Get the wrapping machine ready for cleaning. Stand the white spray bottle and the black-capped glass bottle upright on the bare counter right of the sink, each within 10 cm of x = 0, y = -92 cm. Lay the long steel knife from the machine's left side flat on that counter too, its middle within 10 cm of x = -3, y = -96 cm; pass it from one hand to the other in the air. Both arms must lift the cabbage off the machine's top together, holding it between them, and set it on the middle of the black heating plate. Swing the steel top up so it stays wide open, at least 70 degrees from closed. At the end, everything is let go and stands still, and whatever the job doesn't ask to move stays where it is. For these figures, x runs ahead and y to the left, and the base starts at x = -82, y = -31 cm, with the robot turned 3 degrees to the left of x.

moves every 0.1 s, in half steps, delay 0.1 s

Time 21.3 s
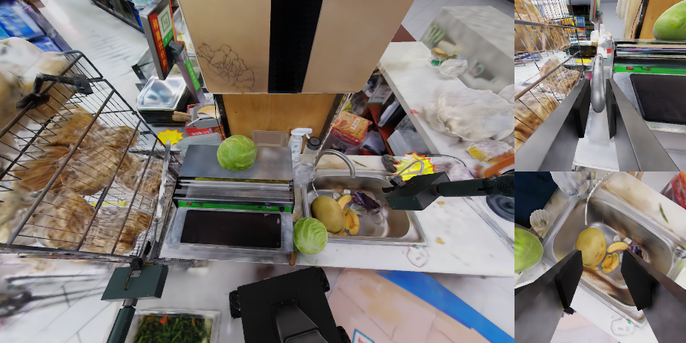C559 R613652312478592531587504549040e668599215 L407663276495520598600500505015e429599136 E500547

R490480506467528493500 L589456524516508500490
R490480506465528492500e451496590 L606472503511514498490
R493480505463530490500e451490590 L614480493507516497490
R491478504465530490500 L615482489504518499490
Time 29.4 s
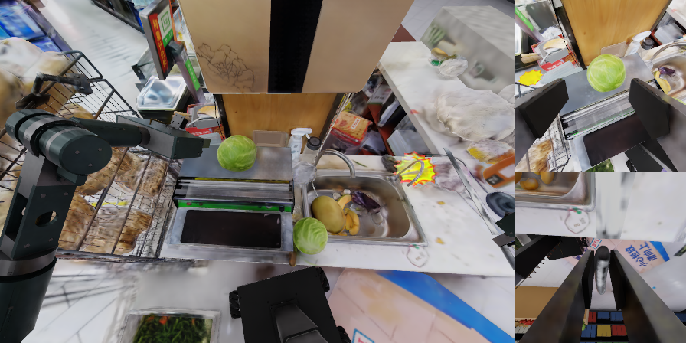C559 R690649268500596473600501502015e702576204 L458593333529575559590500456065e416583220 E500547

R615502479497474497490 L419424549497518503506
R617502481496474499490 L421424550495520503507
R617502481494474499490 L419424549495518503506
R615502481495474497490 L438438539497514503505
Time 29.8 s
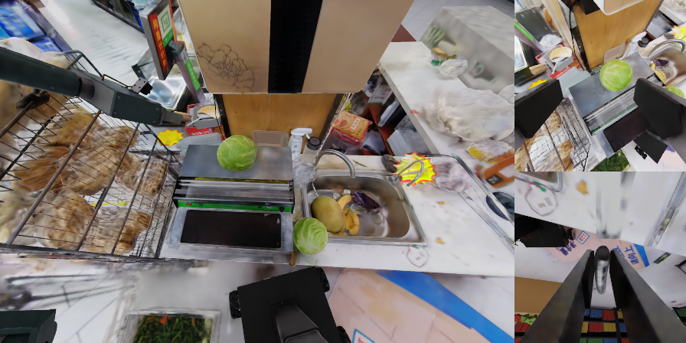C559 R715650264506596471598500522015e708569201 L442578343537578551582499443076e407565232 E500547

R615500481497474497490 L455454529500510502500
R615500481496474499490 L477476513
R615502481494476499490 L493492503
R589502485496482499490
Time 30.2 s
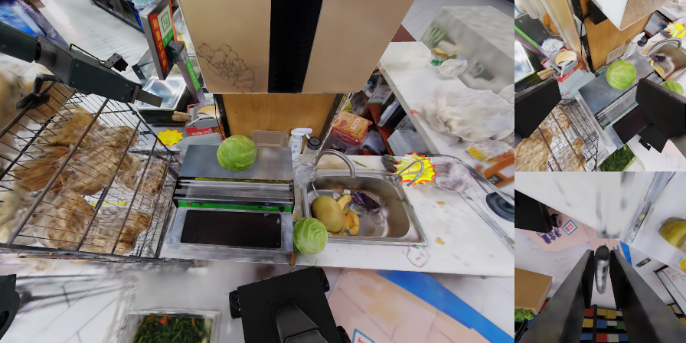C559 R739650260513595470591501542015e711563200 L434571348539579548578500438080e405554237 E500547

R564500490498486500490
R532500493498492500490
R509500498e496508499
Re494510499
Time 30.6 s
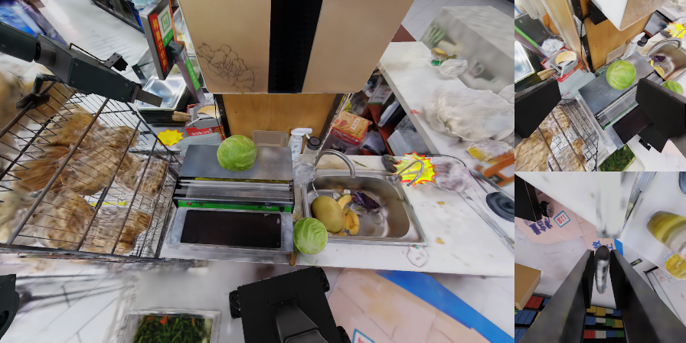C559 R751650258516594470587501549015e713561202 L434571348539579548578500438080e405554238 E500547

hold
hold
hold
R500514500e498516498 L500514500e500512502
R500528498e498530498 L500528500e500526502
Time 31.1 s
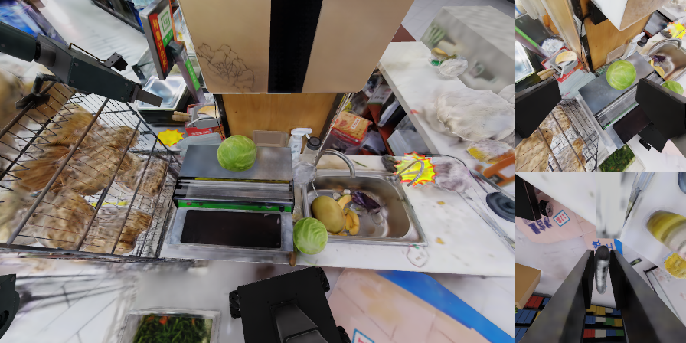C559 R751651258516594470587501549015e712562202 L434571348539579548578500438080e405554237 E500547

R498534500e503536497 L500536500e499536504
R502536500e505538497 L500538500e499540504
R500534502e507538495 L500534498e497540505
R500536500e508542494 L500536500e497542505
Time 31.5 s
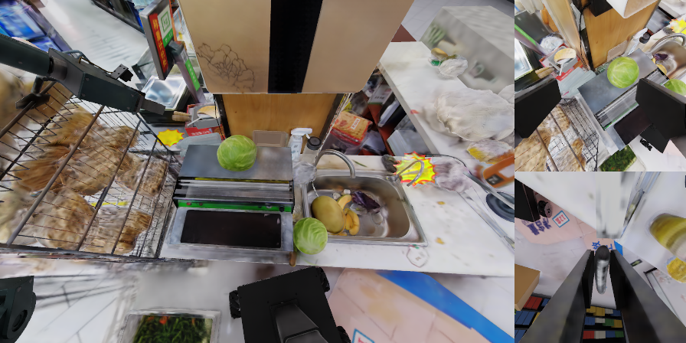C559 R751657258516594470587501549015e711568202 L433578348538579548578500438080e405559237 E500547

R500536500e505540495 L502536502e497538503
R498534502e507540495 L500536500e495540505
R500536500e508542494 L500538500e495544505
R502536500e507540495 L500536500e497540503
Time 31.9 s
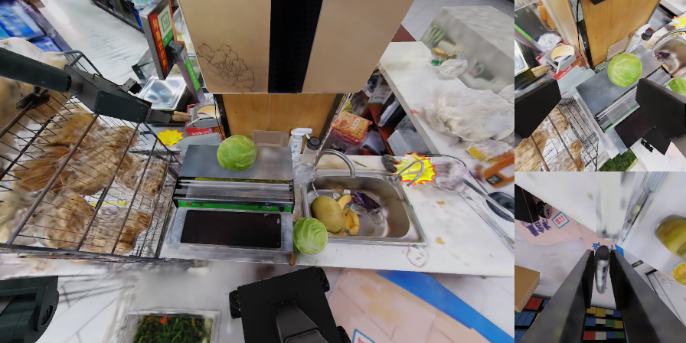C559 R751664258516594470587501549015e711576202 L433585348539579548578500438080e405567237 E500547

R502536500e503538497 L500536500e499538504
R498534502e505538495 L500532500e497538505
R500538498e508540494 L500536500e497540505
R500536498e505538495 L500536500e497538503
